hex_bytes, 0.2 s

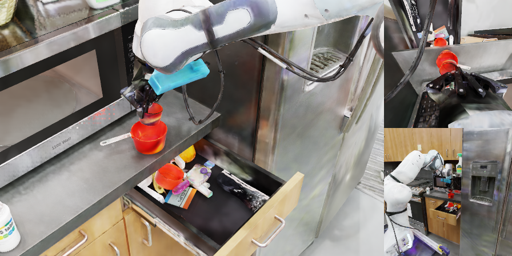R -117 597 804, -21 98 6, -73 -12 -67, 6. Camera 720, 0 63 78, 100 0 0

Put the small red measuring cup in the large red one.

8038067FC7F1804807FEC
